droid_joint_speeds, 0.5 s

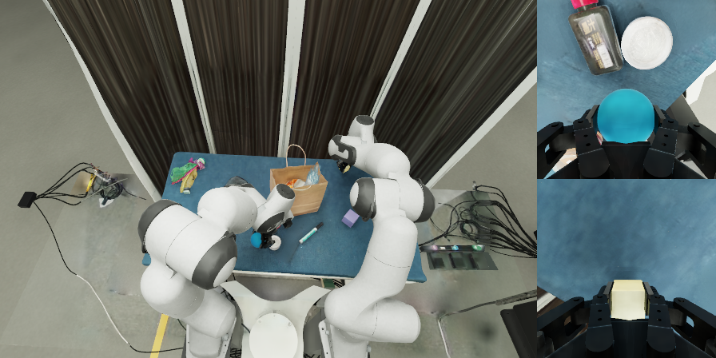R joints -8 41 5 -93 -5 133 100, 692 -294 70, 0 -1 -100, -56 83 0, 31. L joints -24 -1 -8 -154 12 135 -27, 295 94 86, -17 28 -95, -86 -51 0, 55. Camera -133 36 1229, 53 3 -85, 7 -100 1

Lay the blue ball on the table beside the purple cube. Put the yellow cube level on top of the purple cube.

[0.00, -0.01, -0.01, -0.01, 0.01, 0.00, 0.00, 1.00, 0.00, 0.00, -0.01, 0.01, 0.00, 0.00, 0.00, 0.83]
